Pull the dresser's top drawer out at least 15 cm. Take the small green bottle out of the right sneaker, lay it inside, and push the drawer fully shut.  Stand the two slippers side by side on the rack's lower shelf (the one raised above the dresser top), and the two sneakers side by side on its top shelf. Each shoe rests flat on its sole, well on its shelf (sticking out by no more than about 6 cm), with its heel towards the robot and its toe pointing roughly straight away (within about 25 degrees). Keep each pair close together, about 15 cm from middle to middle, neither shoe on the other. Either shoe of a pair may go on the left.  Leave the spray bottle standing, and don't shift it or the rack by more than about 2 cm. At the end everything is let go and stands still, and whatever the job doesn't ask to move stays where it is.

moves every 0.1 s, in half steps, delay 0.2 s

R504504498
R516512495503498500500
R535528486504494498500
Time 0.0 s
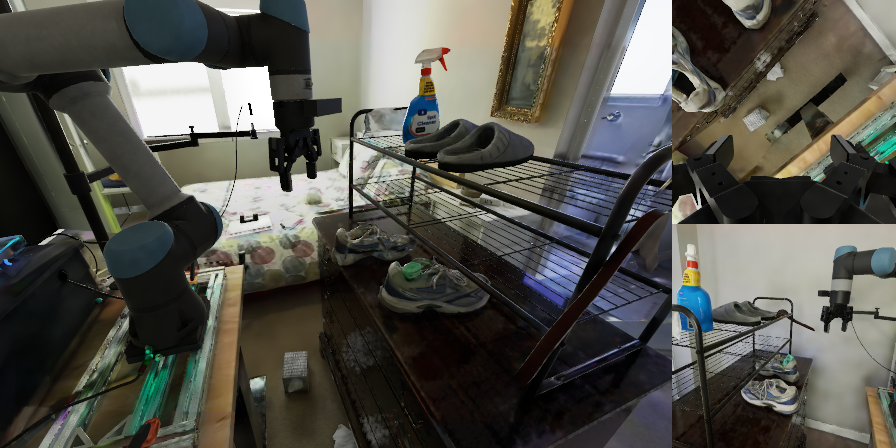C526 R483544387500600501455501411085

R556548474508490496500
R577570462511486495500
R595592448515482493500
R608614430517478490500
R617634414519474487500
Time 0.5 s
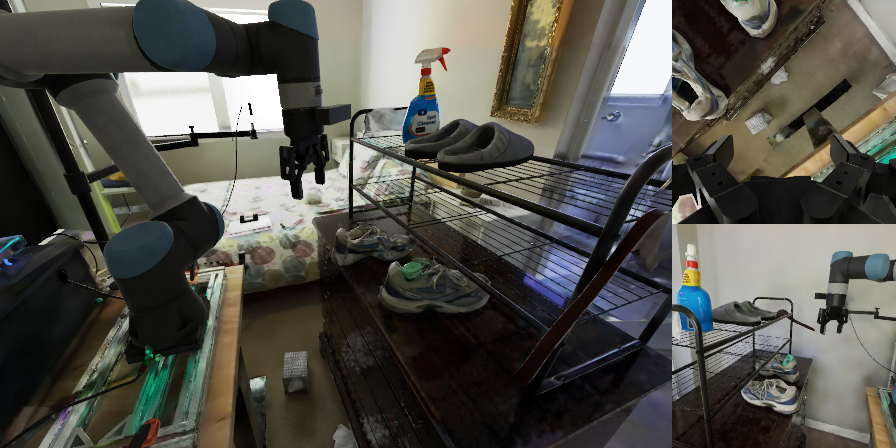C526 R490548384502600503458504409085

R618650398520470482500
R613664385518466479500
R606676372517464473500
R591684361515464469500
R573688355513464465500
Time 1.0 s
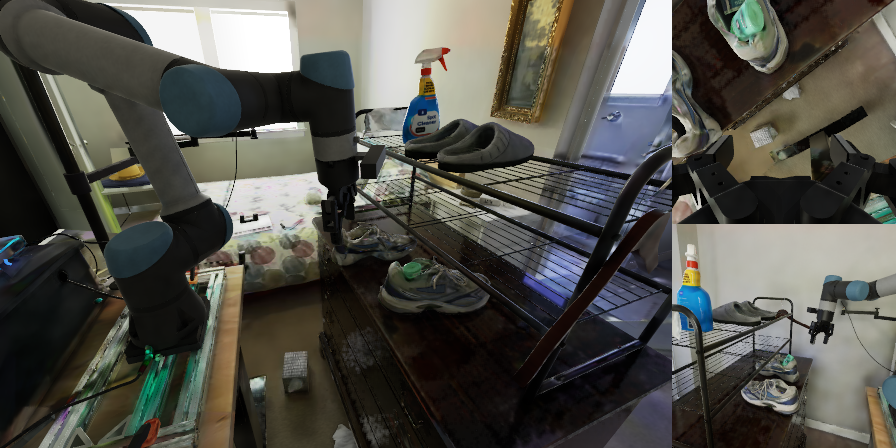C526 R507568371509599513472515405085

R555688352511462461500
R534684354508462459500
R516676359502464457500
R498666367498464454500
R483654377494466454500
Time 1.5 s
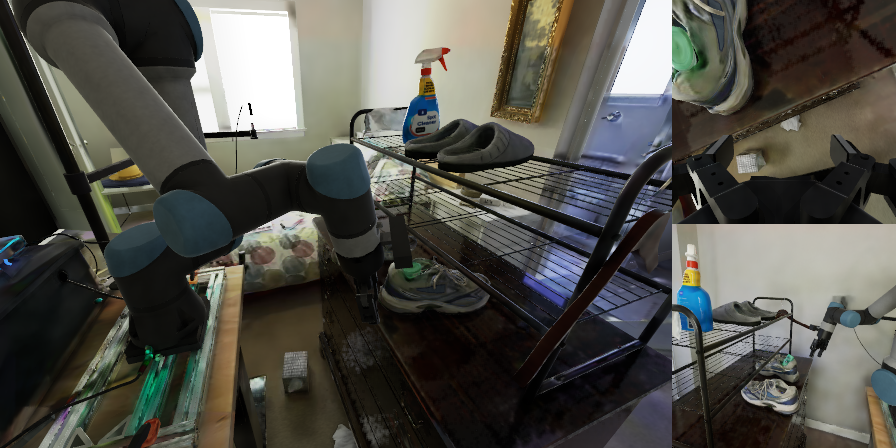C526 R519595349523595522495524403085

R469638389490468453500
R460622402486472455500
R455606415482474457500
R453590429482476460500
R453574442481480464500
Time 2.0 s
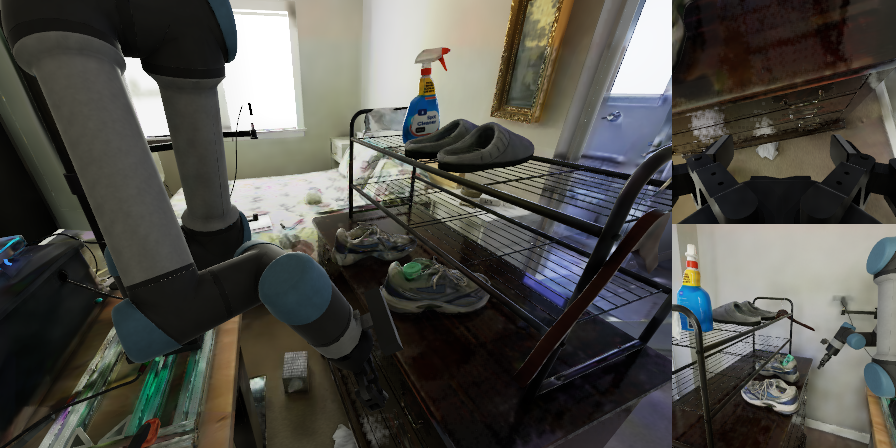C526 R518617330541588525517519403085

R456560455481482469500
R460546466483486473500
R468534476485490479500
R475524484489492485500
R483514493494496491500
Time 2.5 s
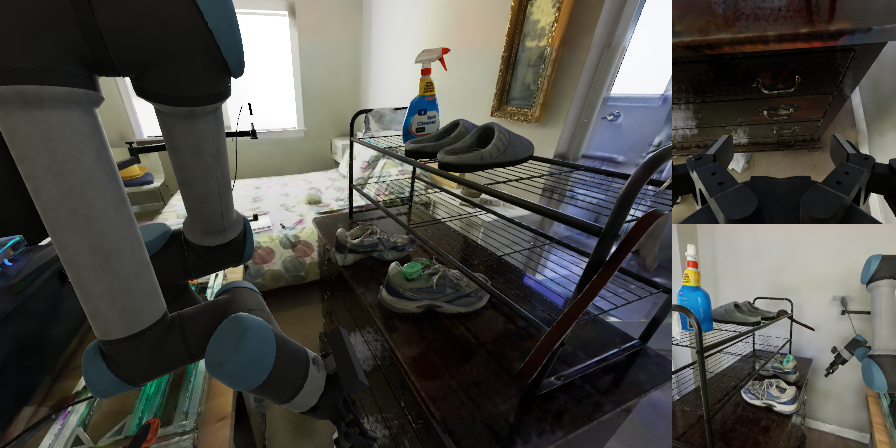C526 R512627321555581521530505405085

R490510497496498495500
R493506500
R495504504
R495504504
R496502505
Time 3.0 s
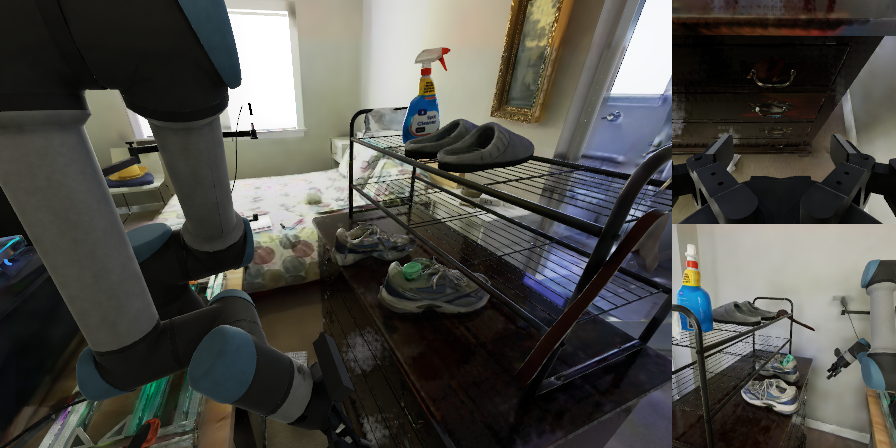C526 R510629319558579519532499405085

R498502503
hold
hold
hold
hold
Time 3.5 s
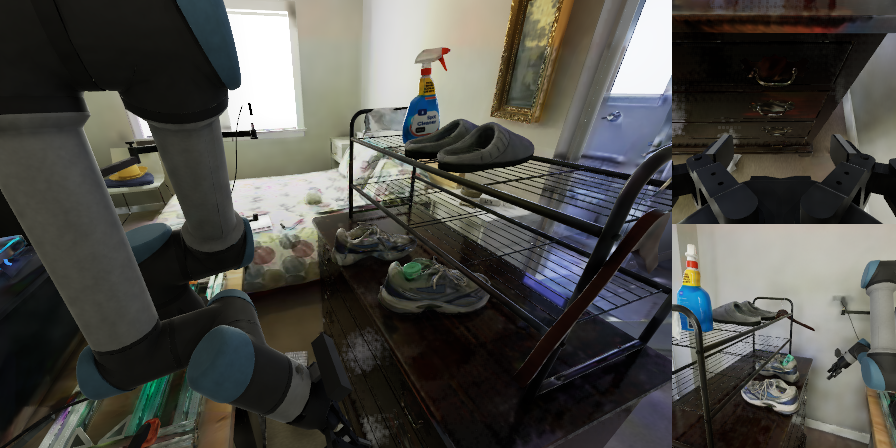C526 R509630320558579519532499405085

R516508502502500501500
R553532512501498506500
R603566528499498509500
R649598554497498510500
R670614576496498509500
R652604580496500505500
R611578565
R569550545
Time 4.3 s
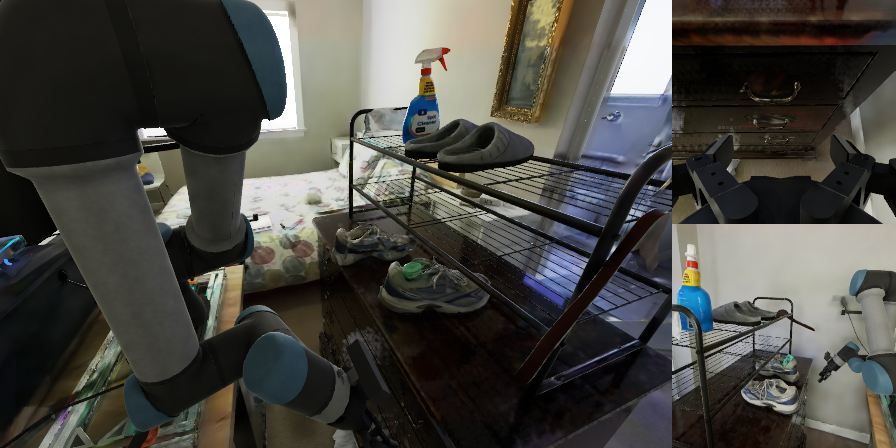C526 R524640325555581520533501406085

R538526525
R521512512
R511506505
R506502502
hold
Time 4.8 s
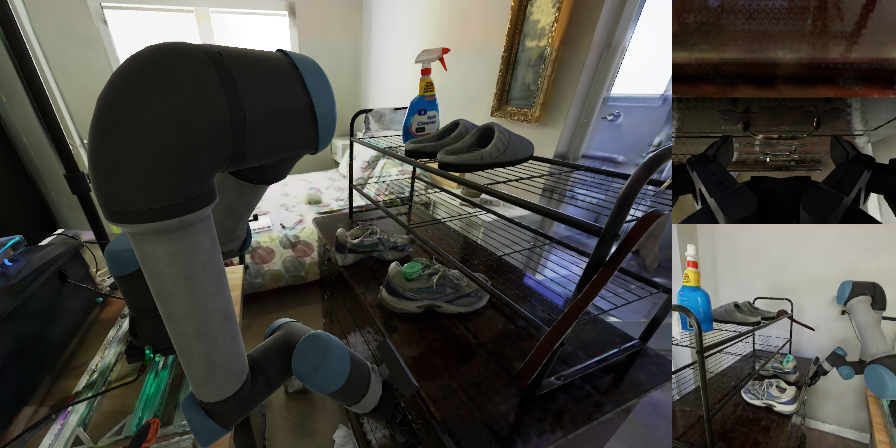C526 R535647331554582519532500405085

hold
R497498498
R497498498
R497498498
R497498498
R497498498
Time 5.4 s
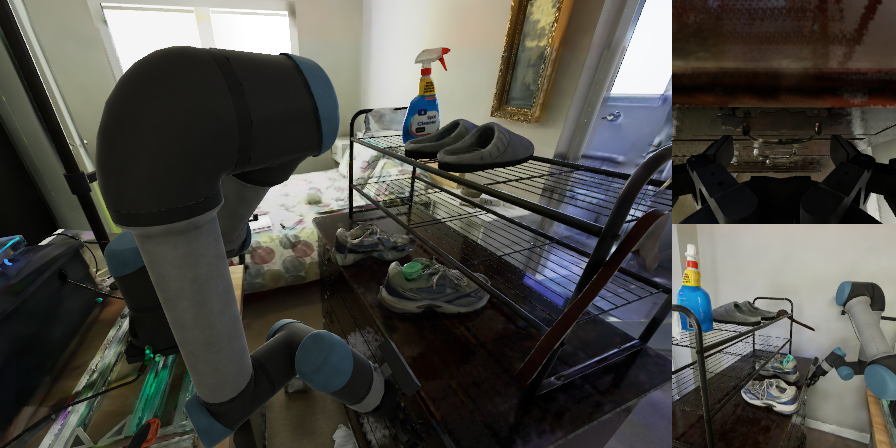C526 R536648332555582519533500405085

hold
hold
hold
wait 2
R502500501500500500460
R502500501500500500460
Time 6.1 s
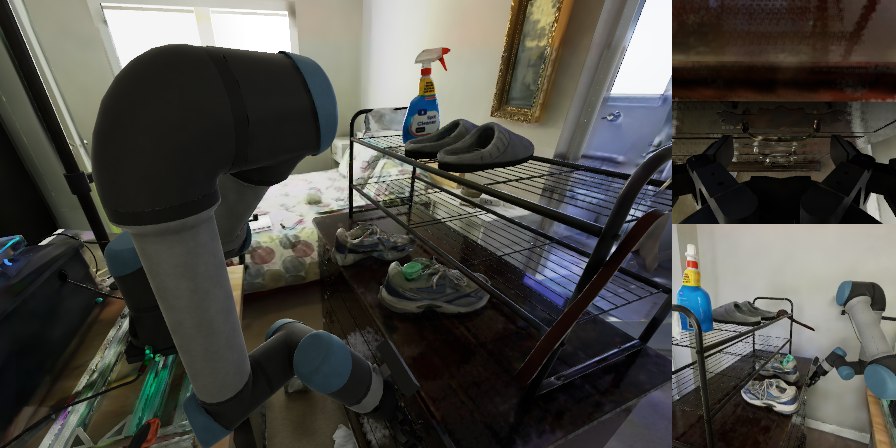C526 R535648331554582519533500405085

R502500501500500500460
hold
R502500501500500500460
R502500501500500500460
R497496500500500500460
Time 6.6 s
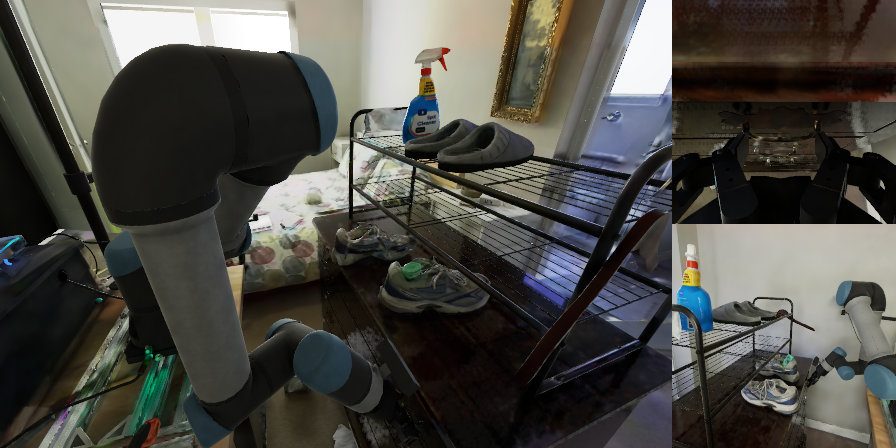C526 R535648331554582519532500405059

R497496500500500500460
R497496500
R499496502
R499496502
R500496503
R488496499
R476496495
R467496491
R459498488
R457498488
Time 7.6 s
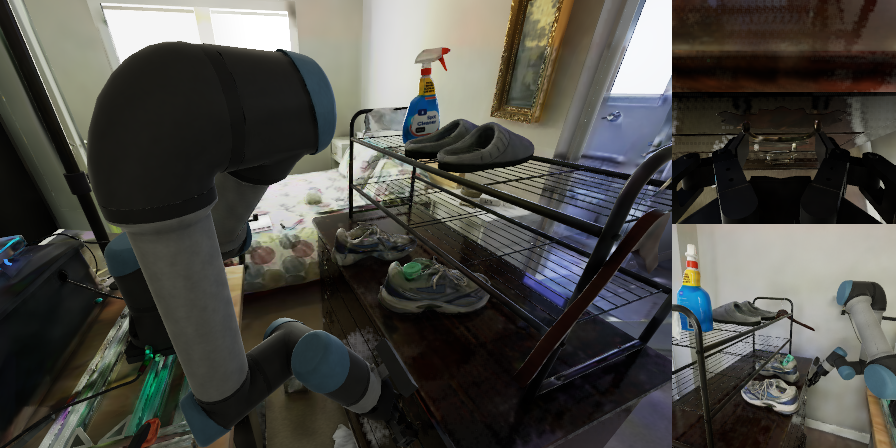C526 R533648331554582519532500405058

R455498487
R455498487
R453498486
R453498486
R453498486
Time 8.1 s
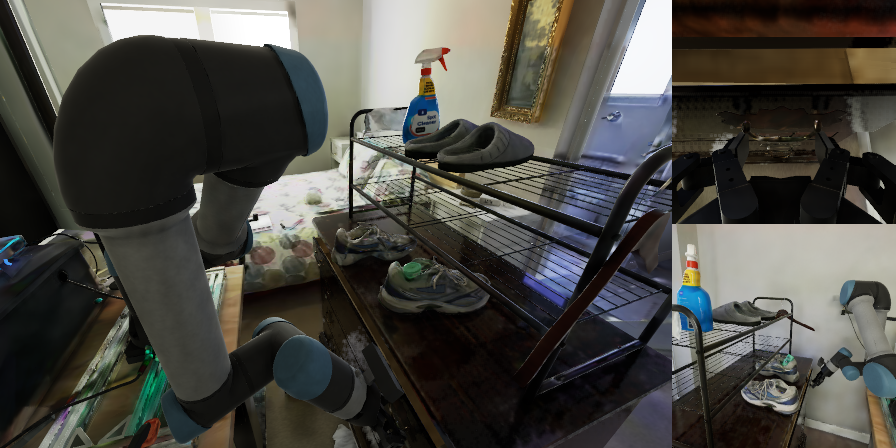C526 R527648329554582519532500405058

R452498488
R452498488
R451498486
R453498486
R453498486
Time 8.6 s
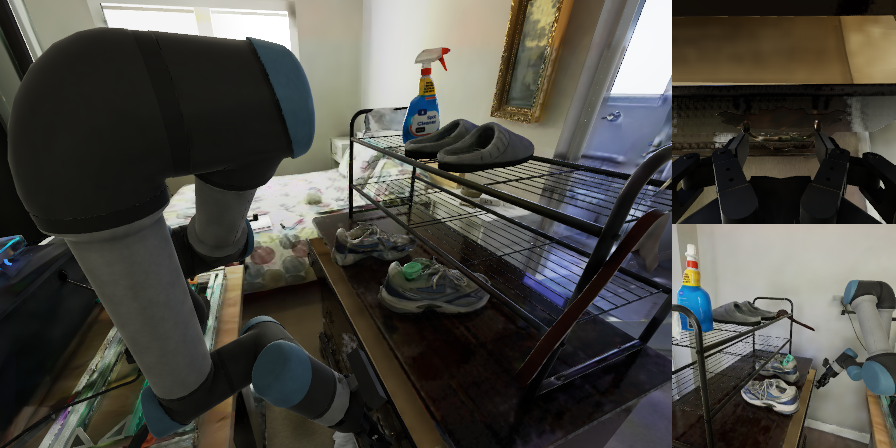C526 R520648326554582519532500405058

R453498486
R453498486
R452498488
R452500488
R453500486
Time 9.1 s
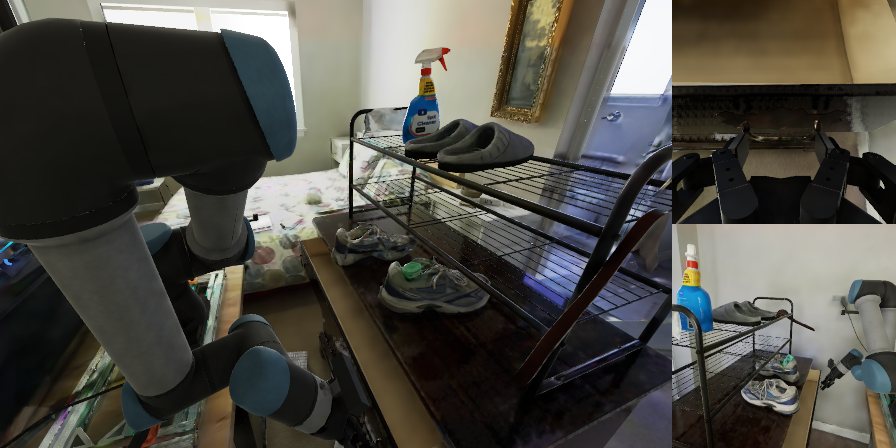C526 R513647324554582519532500405058

R455500487
R463500490
R467500491
R469500492
R470500493
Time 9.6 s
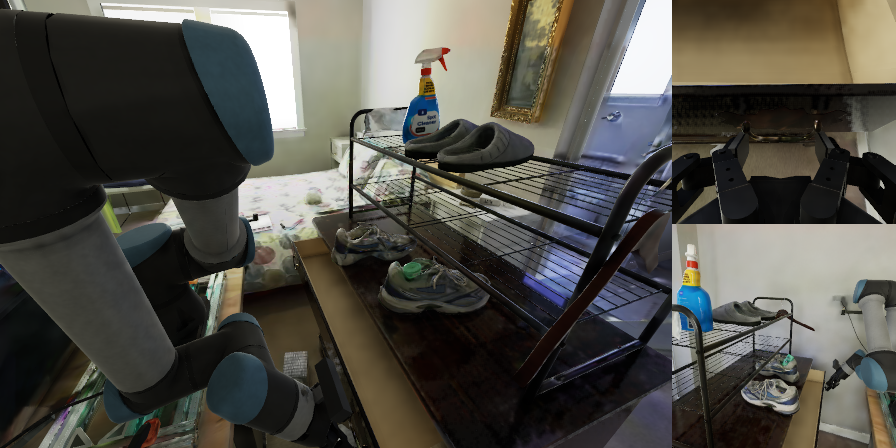C526 R507647322554582519532500405058

R470500493
R473500493
R475500494
R476500495
R479500495
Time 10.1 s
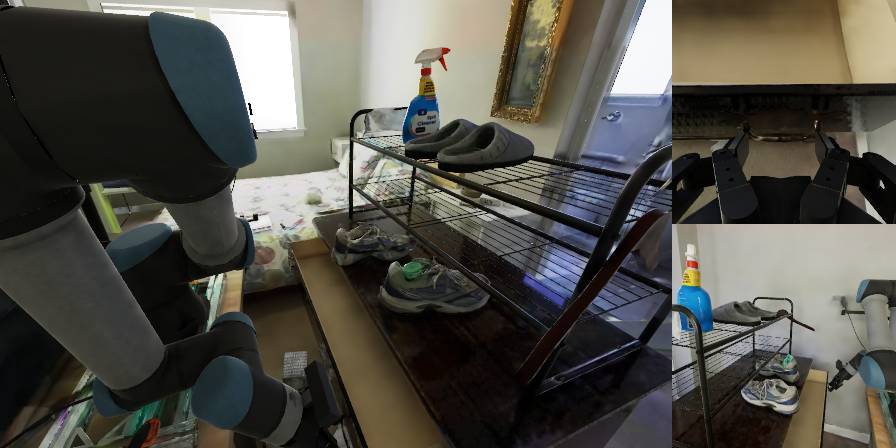C526 R503647320555582519532500405058

R481500496
R482500497
R484500498
R487500498
R487500498
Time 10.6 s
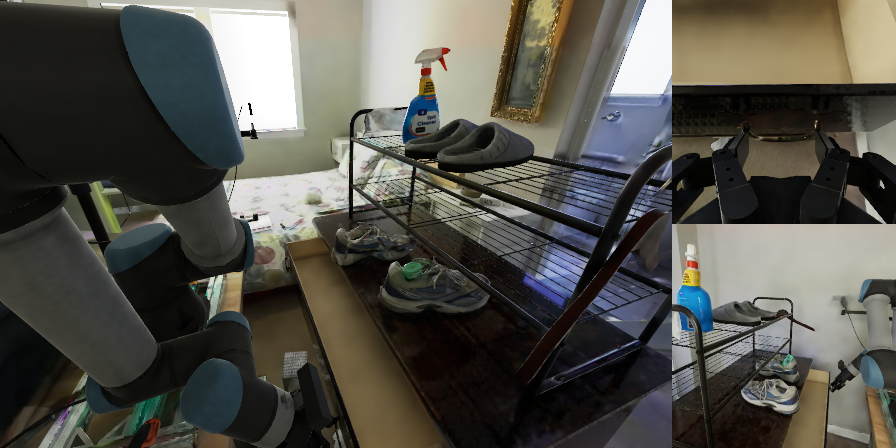C526 R500647319555582519532500405058

R488500499
R488500499
R490500500
R490500500
R490500500
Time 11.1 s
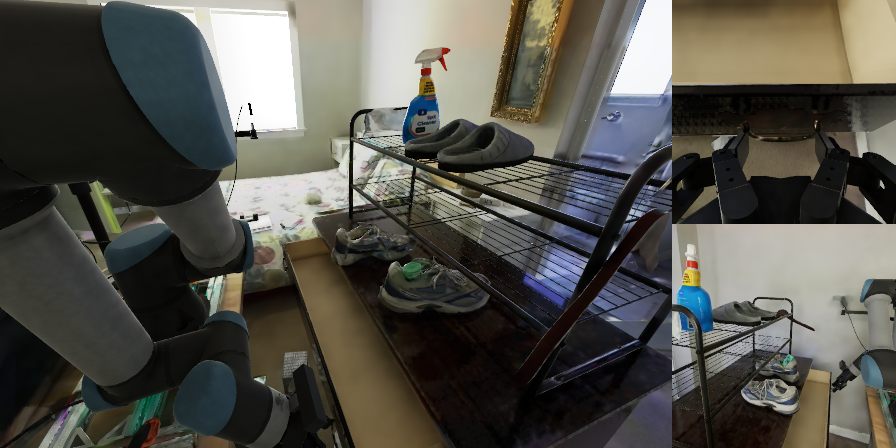C526 R498647319555582519532500405058

R490500500
R490500500
R490500500
R490500500
R491500499
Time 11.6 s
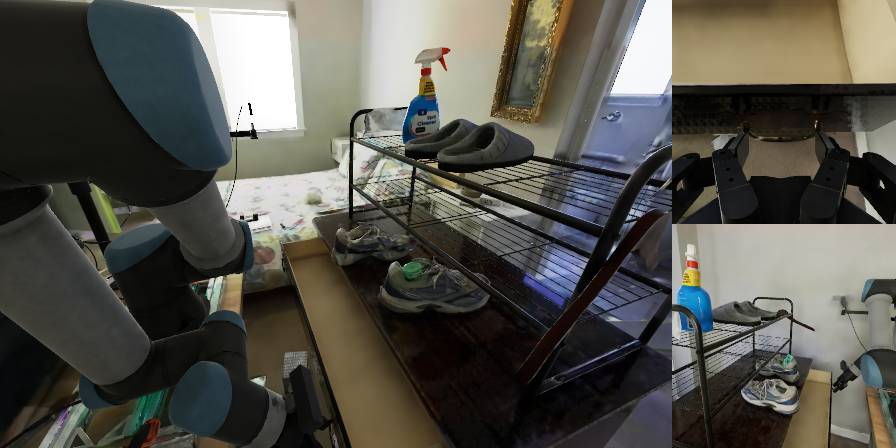C526 R497647318555582519532500405058

R493500500
R494500501
R496500502
hold
hold
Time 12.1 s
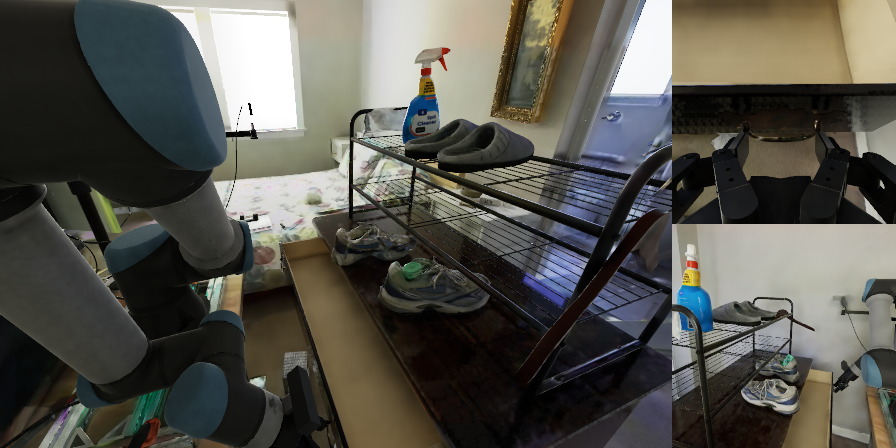C526 R496647318555582519532500405058

hold
R499500502500500500520
R499500502500500500520
R499500502500500500520
R499500502500500500520
R499500502500500500519
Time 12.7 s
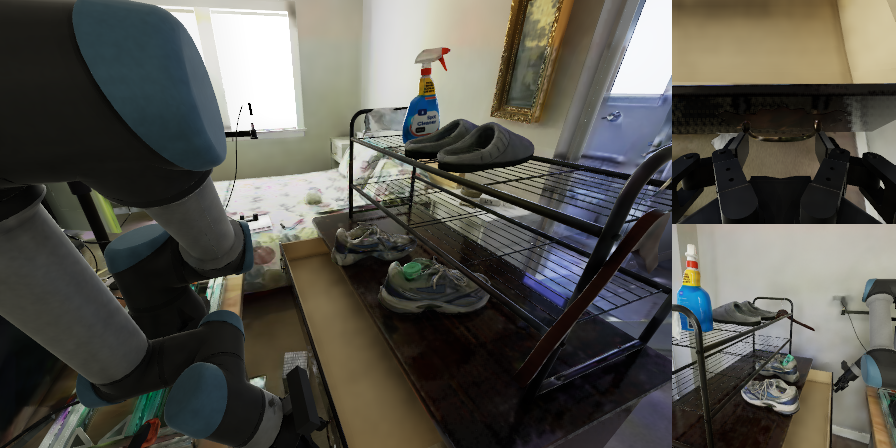C526 R496647318555582519532500405059

hold
R490456500502500501500
R484412498503500502500
R477380511511502513500
R472360522519506521500
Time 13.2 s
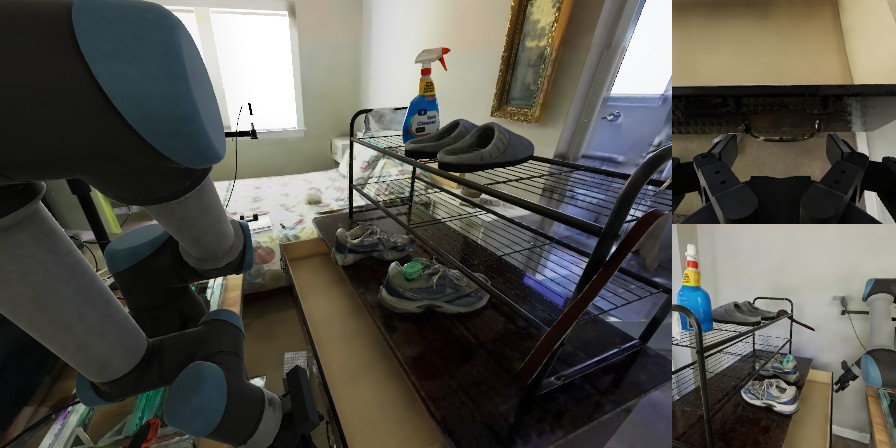C526 R495646318554582519532500405078

R485368544529508531500
R500378564533510539500
R527388582537512544500
R549392595538512547500
R571394603538512547500
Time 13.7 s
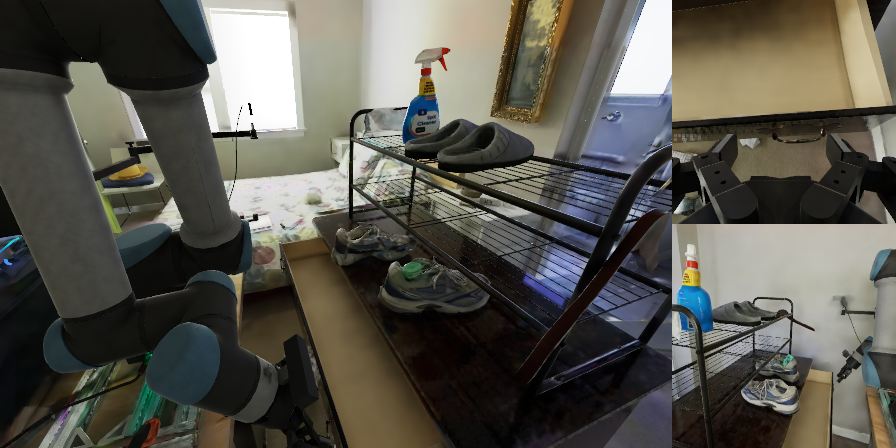C526 R493628322546585526529514405078

R587392608536512546500
R599392609533512543500
R578418584523510534500
R582418584523510534500
R588416583522510531500
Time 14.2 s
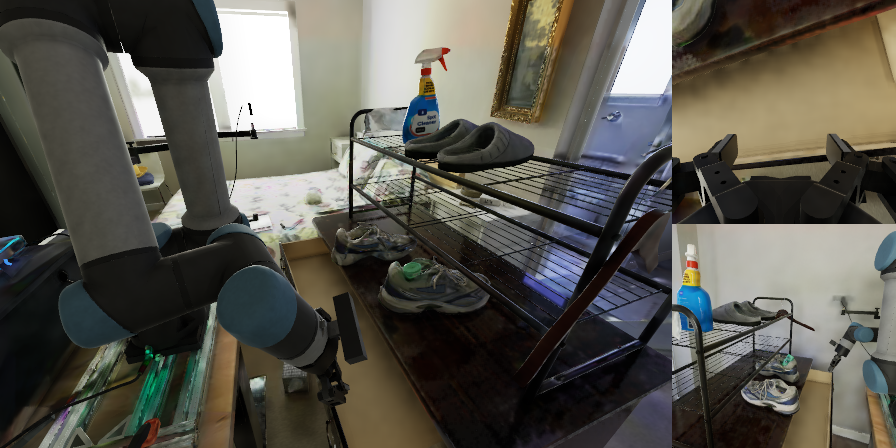C526 R503612337528587541516538409078

R600410590524510532500
R610402597523510534500
R615398601524510535500
R590422577517506527500
R591420579518506526500
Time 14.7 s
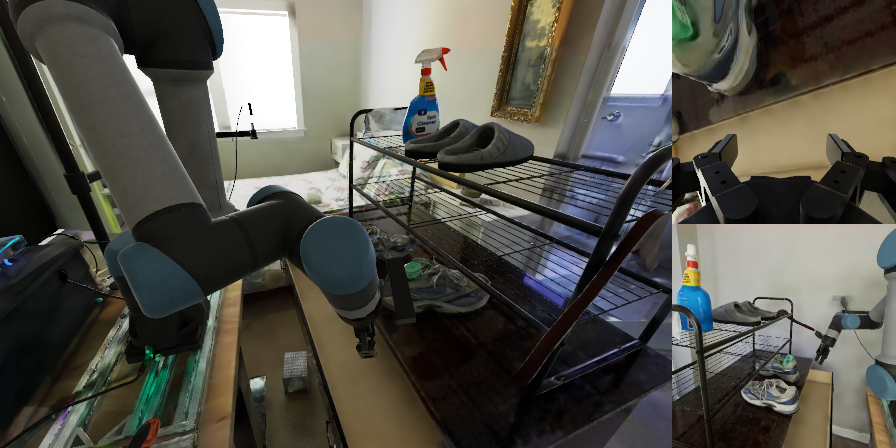C526 R517599349516585550504550414078

R596420579518506526500
R605412586519508529500
R613404592519508529500
R590424573515508523500
R563448553510504517500
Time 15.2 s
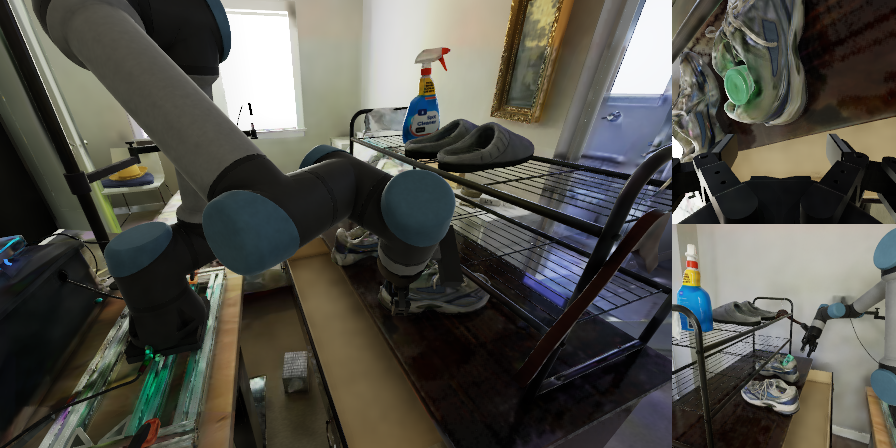C526 R532587361506581558493558419078

R536470531506502509500
R519486519504500505500
R510494510
R505498506
R503500502
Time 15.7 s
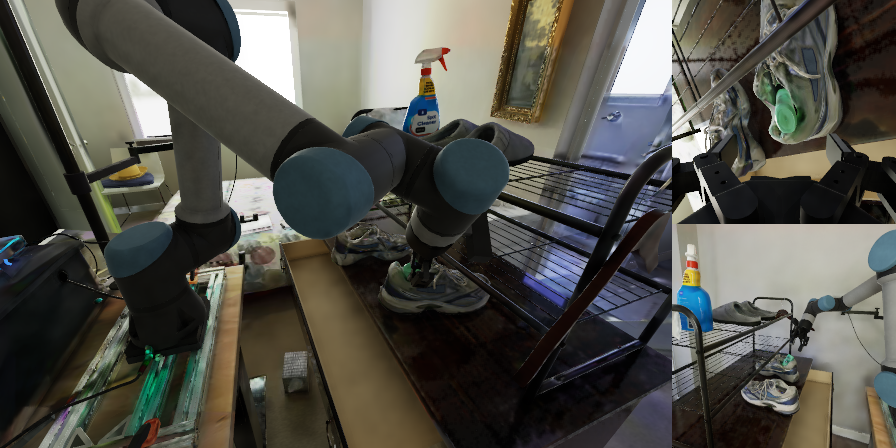C526 R541579369501579562486561422078

hold
hold
hold
hold
hold
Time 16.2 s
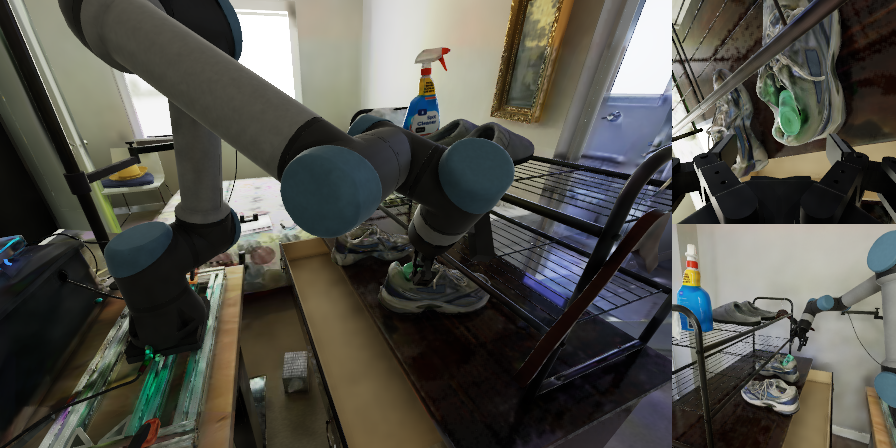C526 R541579369501578562486562423078

R505526514
R515572538
R517596552500498500500
R515586548
R509564536
R504538522
R501520513
R500510507
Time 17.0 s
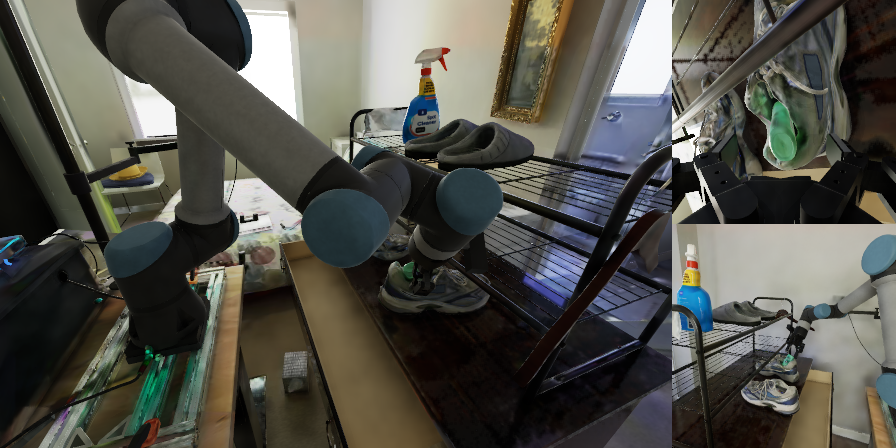C526 R544589375500578562487562422078

R499506504
R498504503
hold
hold
hold
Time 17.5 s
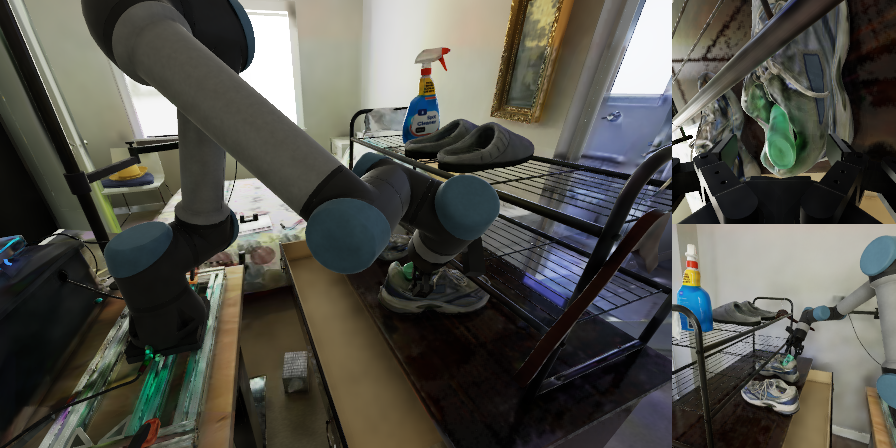C526 R544591376500578562487562423078

R500498500500500500460
R501498498498500499460
R501498498498500499460
hold
R501496498500500500460
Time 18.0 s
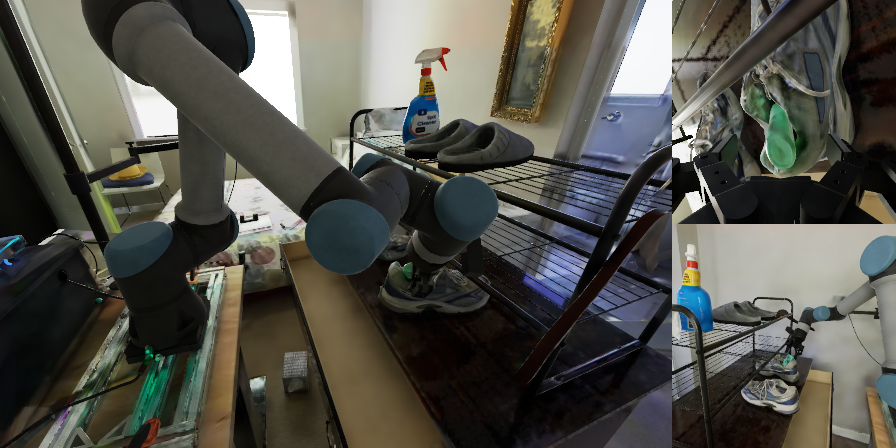C526 R543591376500578562487562423072

R500496500500500500460
R500496500500500500462
R501496498500500500462
R501496498500500500470
R501498498500500500476
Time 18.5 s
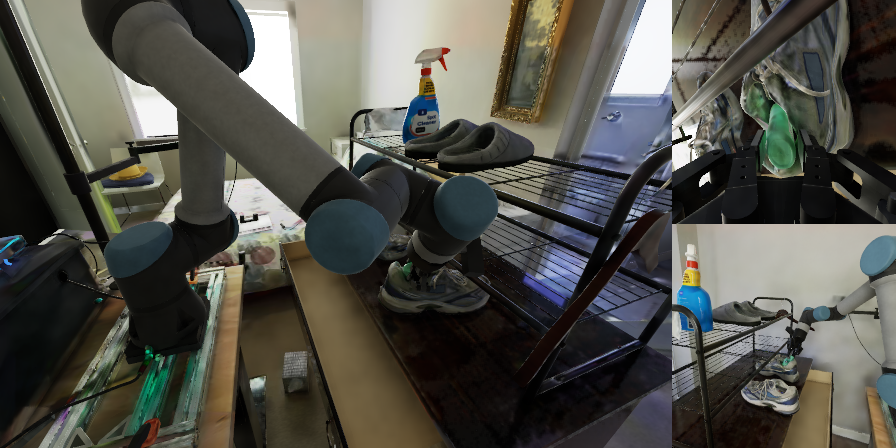C526 R543591376500578562487562422027

R491462471498500499476
R481426444498500499476
R467394419496498495490
R453372404493496493490
R433364402487492483490
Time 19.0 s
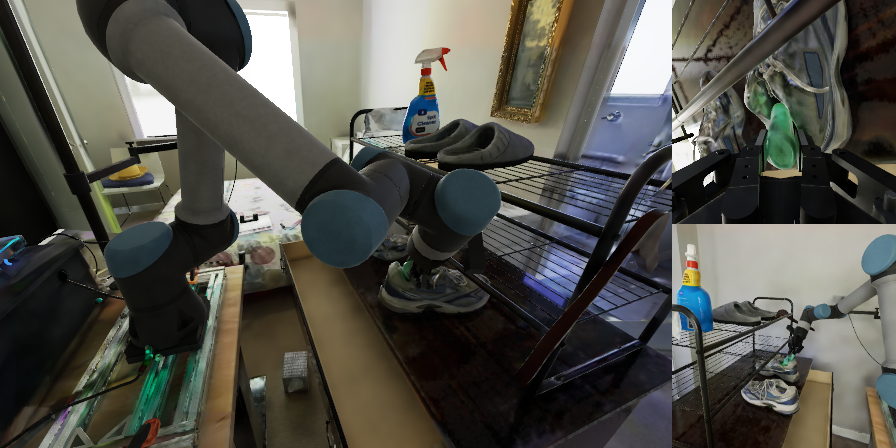C526 R543587374500578562487562422024

R442394423489492485490
R428396428485490479490
R411400435480488473490
R393398437476484465490
R408422453480486470490
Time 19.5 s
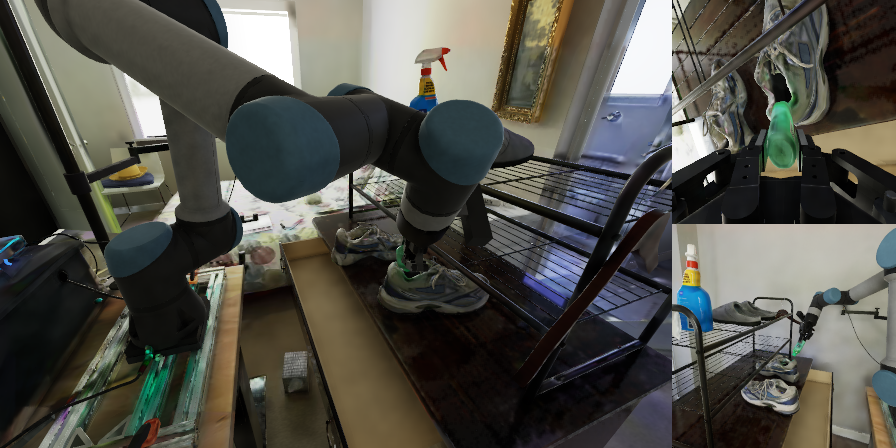C526 R534569361504582558494558419024

R432448468484490478490
R459474482491494489490
R477490491495498494490
R489498495
R494502498
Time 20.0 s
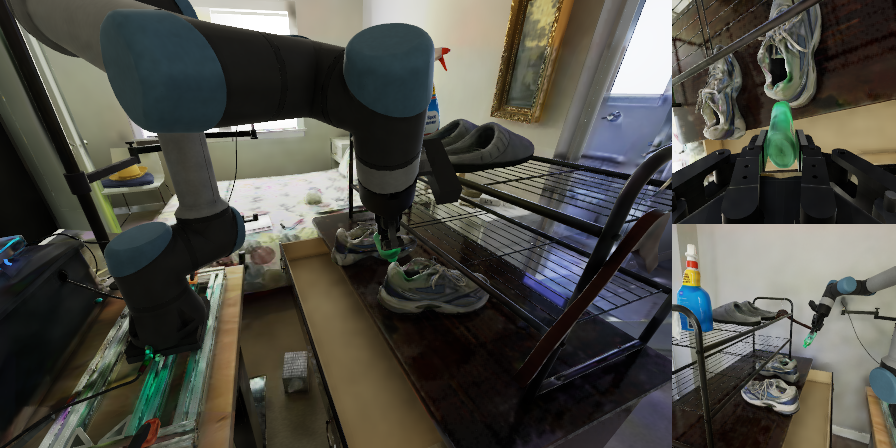C526 R523558355512586550507550413024

R497504498
R500504500
hold
hold
hold
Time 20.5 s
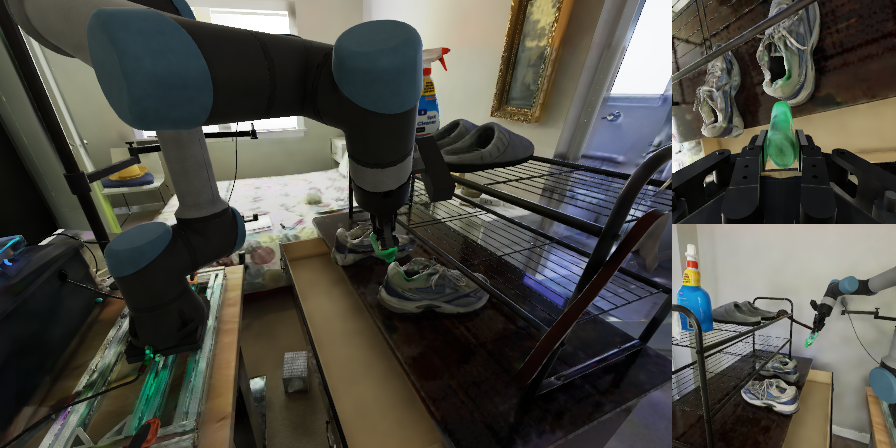C526 R522558354512586549507549413024

R504508495
R503530482501498496490
R501564461501494488490
R497602439500490480490
R489640420497486470490
R478670408494484464490
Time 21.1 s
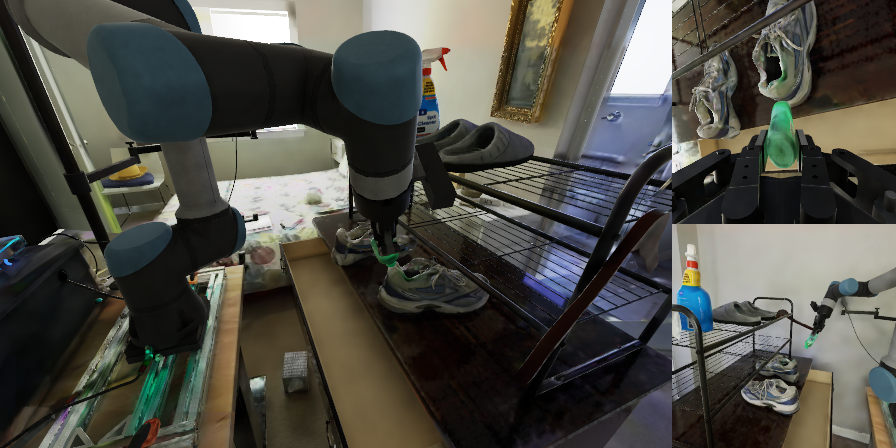C526 R522561352514586549509549413024

R462690403491482459490
R447700407487480456490
R431698418484480454490
R421688435480480453490
R415670453478480455490
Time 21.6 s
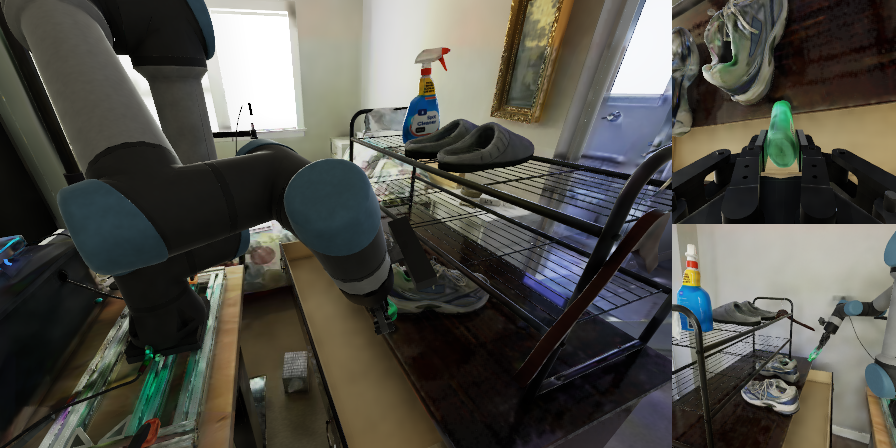C526 R518586339525584548525542413024

R415648471479482458490
R422622485480484463490
R432594495482486470490
R450566501486490478490
R468540504491494486490
